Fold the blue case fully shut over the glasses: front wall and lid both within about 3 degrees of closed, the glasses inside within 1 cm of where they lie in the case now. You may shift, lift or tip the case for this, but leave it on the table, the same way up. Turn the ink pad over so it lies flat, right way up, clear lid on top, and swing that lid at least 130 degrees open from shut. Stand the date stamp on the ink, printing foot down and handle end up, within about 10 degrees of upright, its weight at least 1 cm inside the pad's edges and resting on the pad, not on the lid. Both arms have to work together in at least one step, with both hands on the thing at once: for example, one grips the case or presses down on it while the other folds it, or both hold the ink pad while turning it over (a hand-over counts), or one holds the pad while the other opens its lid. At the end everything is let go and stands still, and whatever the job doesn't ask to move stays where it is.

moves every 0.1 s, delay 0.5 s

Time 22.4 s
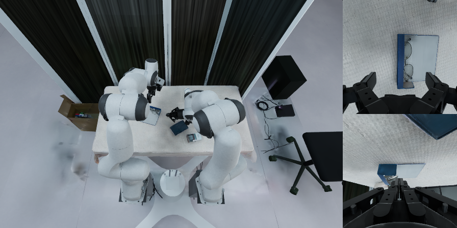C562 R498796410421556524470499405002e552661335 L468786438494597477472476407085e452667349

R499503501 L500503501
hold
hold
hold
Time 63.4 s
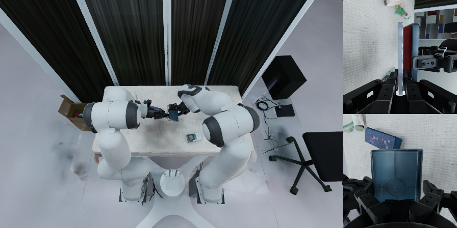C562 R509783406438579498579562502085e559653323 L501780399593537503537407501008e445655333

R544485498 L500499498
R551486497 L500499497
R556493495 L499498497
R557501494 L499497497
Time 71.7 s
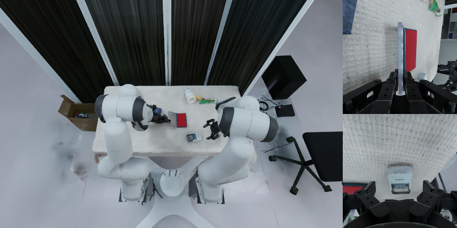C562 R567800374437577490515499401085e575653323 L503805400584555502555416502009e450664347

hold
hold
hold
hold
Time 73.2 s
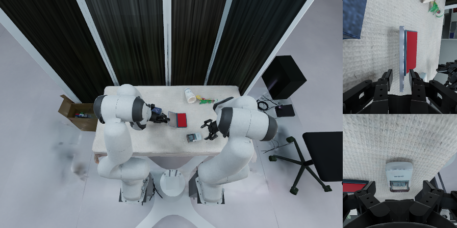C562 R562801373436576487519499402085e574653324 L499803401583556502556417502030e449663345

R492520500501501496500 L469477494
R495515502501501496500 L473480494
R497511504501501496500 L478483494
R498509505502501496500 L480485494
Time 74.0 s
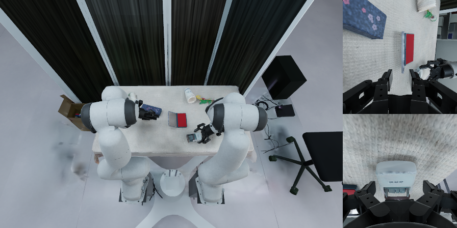C562 R552811370435575485521499402085e570657333 L479790401583555502555417502030e442656335

R500503500 L489492495
L489492496
L489492496
L491493496
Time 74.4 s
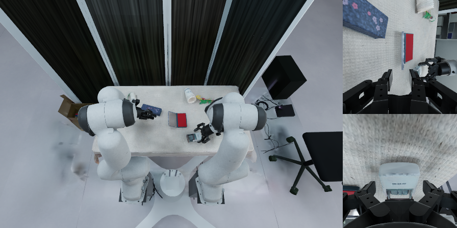C562 R552812371436576487519500402085e569657334 L474787400583556502555417502030e441655332

L494494496
L496496496
L497497496
L497497496
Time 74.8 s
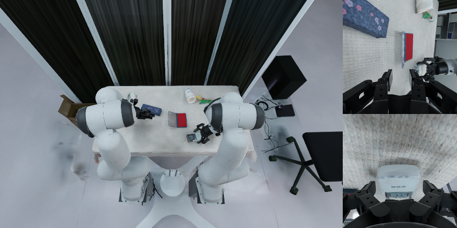C562 R551813371437577487519499402085e568658335 L471786400583556502555417502030e440655331

L497497496
L498497497
L499498498
hold
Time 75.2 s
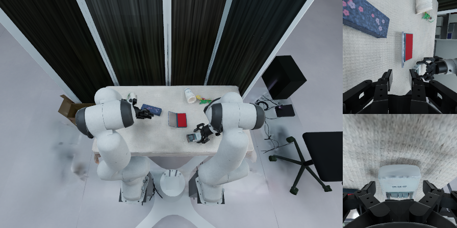C562 R551813371437577487519499402085e568658335 L470785400583555502555417502030e439654330

hold
hold
hold
hold
hold
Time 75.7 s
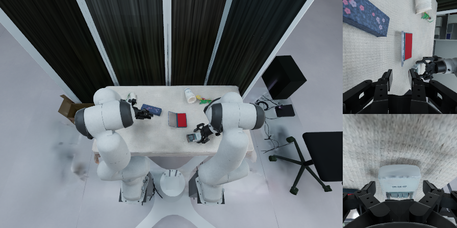C562 R551813371437577487519499402085e568658335 L469784399584555503555416503030e439654329

hold
hold
hold
hold
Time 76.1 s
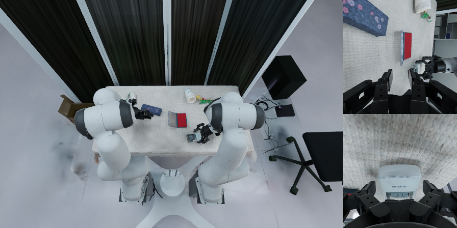C562 R551813371437577487519499402085e568658335 L470784399584555502555416502030e439654329

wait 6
R499499499500499500460
R499499499500499500460
R499499499500500500460
R500499499500500500460
R500499500500500500460
R500500499500499500460
R500500499500499500460
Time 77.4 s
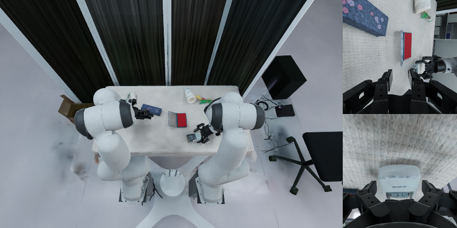C562 R551813371437577487519499402077e568658335 L470784399584555502555416502030e439654329

R500500499500499500460
hold
hold
hold
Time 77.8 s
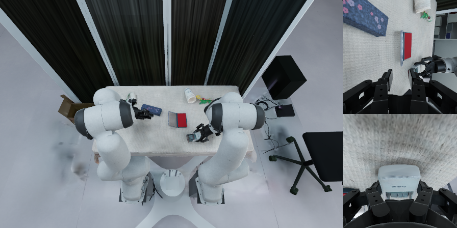C562 R551813371437576487519499402060e568658335 L470784399584555502555416502030e439654329

hold
R500492499
R500485500
R500462501502500494490
R500442502504501487490
R495437507506501481490
R489439513510501476490
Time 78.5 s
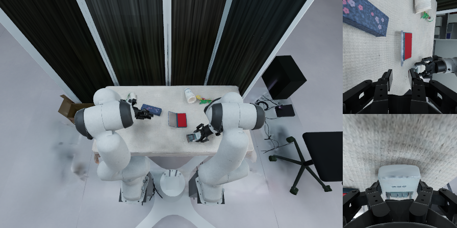C562 R551813371437576487520500402060e569657334 L470784399584555502555416502030e439654329

R484455515511500475490
R482470515511500474490
R483484517511500473490
R485493520510500473490
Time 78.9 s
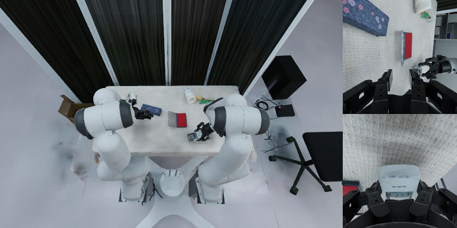C562 R553805372442580485524499403060e570654325 L470784399584555502555416502030e439654329

R484497523510500473490
R483498526511501474490
R484498528511501475490
R484498531511501476490
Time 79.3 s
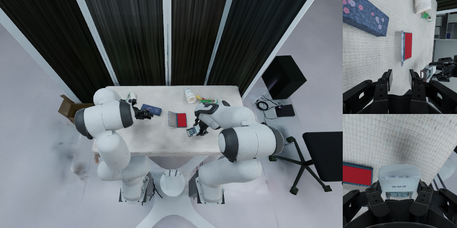C562 R549791376462592491527502404060e571648303 L470784399584555502555416502030e439654329

R483498534511501477490
R480499536511500478490
R477500535510500478490
R476500534509500478490
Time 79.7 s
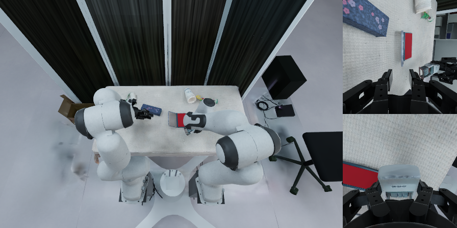C562 R545789381490600499532502405060e568647299 L470784399584555502555416502030e439654329

R474500535508500479490
R472501535508500479490
R471502535508500479490
R469503534509500479490
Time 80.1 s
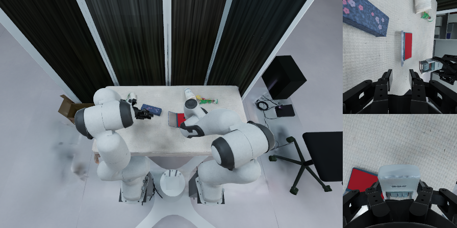C562 R542787387517598511537504407060e564648302 L470784399584555502555416502030e439654329

R467505532509499479490
R466506530509499478490
R469517525508499481490
R472526520507500484490
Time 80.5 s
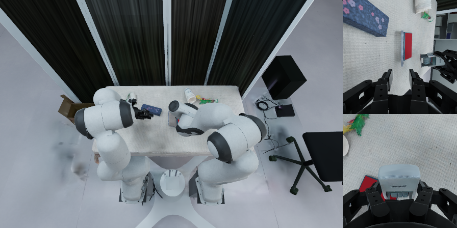C562 R539785395541589521541503409060e560649310 L470784399584555502555416502030e439654329

R476532515505500488490
R480530511504501491490
R483527508503501496490
R486523506
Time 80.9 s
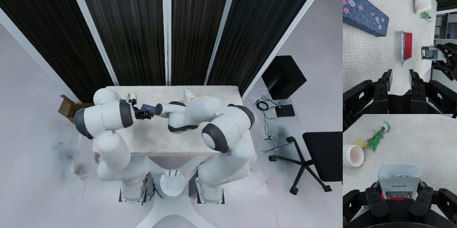C562 R535783403560574530544501410060e556653322 L470784399584555502555416502030e439654329

R487518504
R488515503
R488515501
R487515501
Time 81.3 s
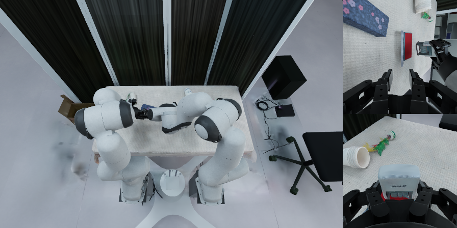C562 R531788406570563534545498411060e550660333 L470784399584555502555416502030e439654329

R487516500
R487517500
R487515500
R488513501
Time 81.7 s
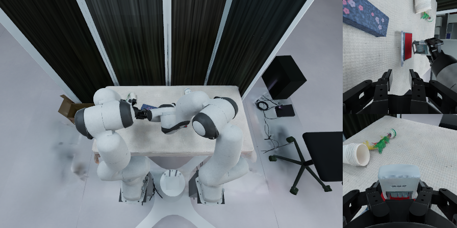C562 R531791407571562534545498411060e549662337 L470784399584555502555416502030e439654329

R488511501
R488509501
R487509501
R487509500
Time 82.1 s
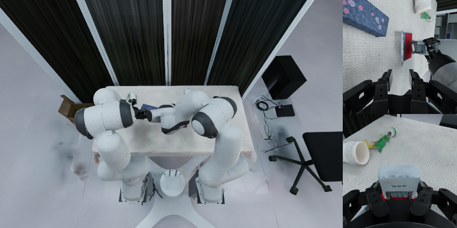C562 R531793407571561535545498411060e548663338 L470784399584555502555416502030e439654329

R488508500
R492506500
R497504501
R500501501
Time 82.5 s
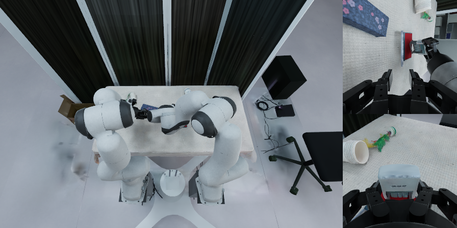C562 R531794408571561534545498411060e548664339 L470784399584555502555416502030e439654329

R502499501
R502498500
R501498499
R501498499
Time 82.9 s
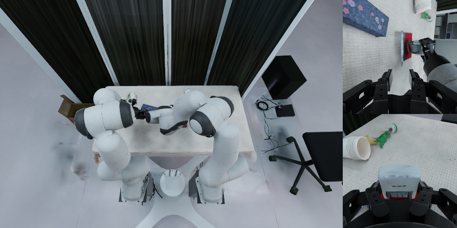C562 R528796407570562535545500411060e546665340 L470784399584555502555416502030e439654329

R500498499
R500498499
R501498499
R501498499
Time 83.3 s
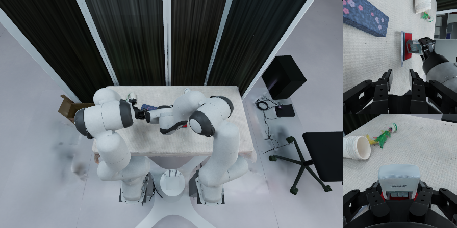C562 R528797408570562535544500410060e546666341 L470784399584555502555416502030e439654329

R500498499
R501498499
R501498499
R501498499
R501498499
R501498499
R501499498
R501500498
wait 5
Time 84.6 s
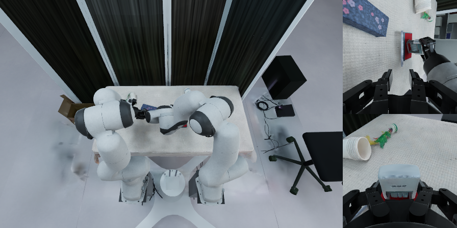C562 R528796408570562535544501410060e546666340 L470784399584555502555416502030e439654329

R500501501
R500502501
R500502501499500500525
R499502500499500500525
R499502500499500500525
R499502500500500500519
R499502500500500500510
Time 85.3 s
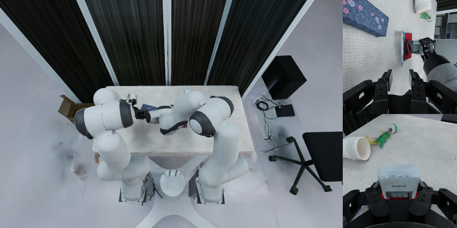C562 R528796407570562535545500410060e546665340 L470784399584555502555416502030e439654329

R499502500
R499502500
R499502500
R499502500
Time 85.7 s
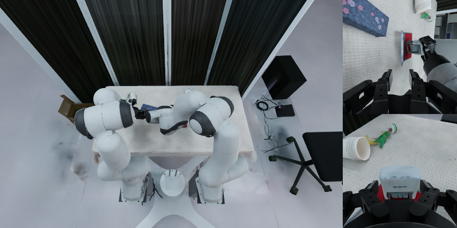C562 R528796407570562535545500410079e546665340 L470784399584555502555416502030e439654329

R499502500
R499502500
R499502500
R499502500
R491495497
R483487493
R476480490
R472473487
R472462485
R473453485
R475444486
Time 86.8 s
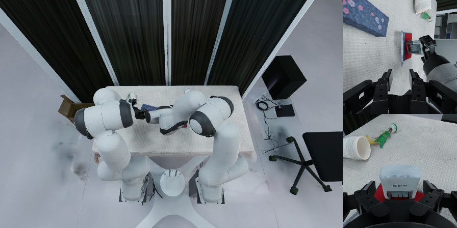C562 R527796407570562536545500411085e546665340 L470784399584555502555416502030e439654329

R477437486
R486451489
R493468491
R499485493
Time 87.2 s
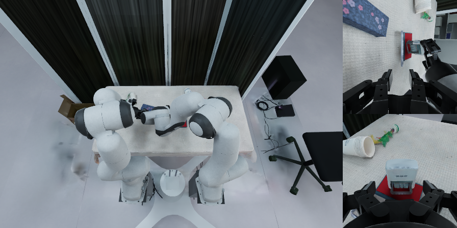C562 R520791404570562536546501411085e545664337 L470784399584555502555416502030e439654329

R503495494498502500500
R503499493497502500500
R503499493497502500500
R502498495
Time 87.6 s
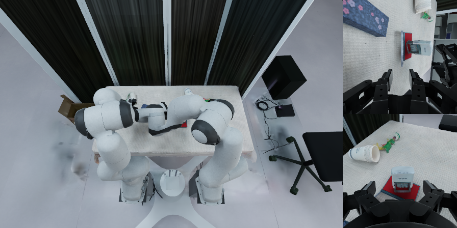C562 R513776402570561537546502411085e545660330 L470784399584555502555416502030e439654329

R502497497
R501496499
R500496500
R499497500
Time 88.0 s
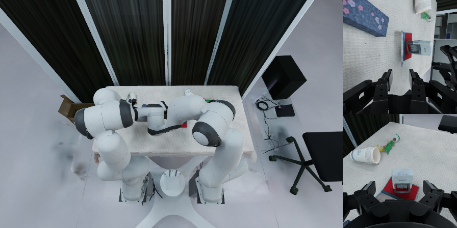C562 R512774401570562536546501411085e546658328 L470784399584555502555416502030e439654329

hold
hold
hold
hold
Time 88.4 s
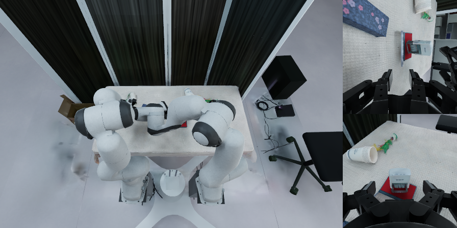C562 R513774400570562534544499410085e546658328 L470784399584555502555416502030e439654329

hold
hold
hold
hold
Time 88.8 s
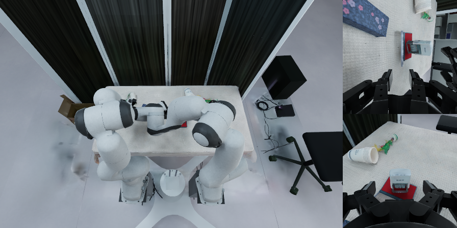C562 R513774400570562535545500411085e546658327 L470784399584555502555416502030e439654329

hold
hold
hold
hold
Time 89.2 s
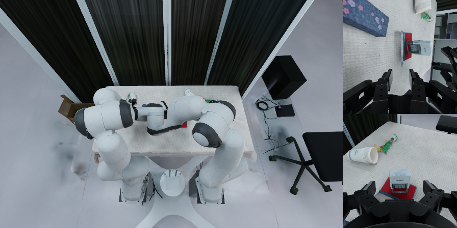C562 R513774400570562535545500410085e546658327 L470784399584555502555416502030e439654329

hold
hold
hold
hold
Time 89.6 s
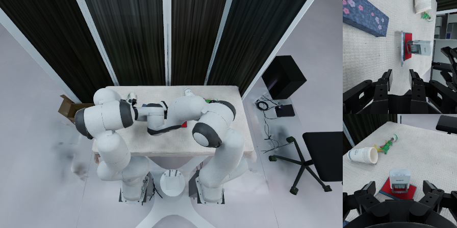C562 R513774400570562535545500410085e546658327 L470784399584555502555416502030e439654329

hold
hold
hold
hold
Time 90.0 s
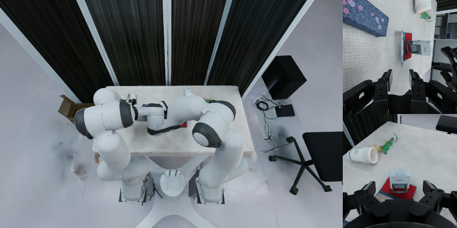C562 R513774400570562535545500410085e546658327 L470784399584555502555416502030e439654329

done
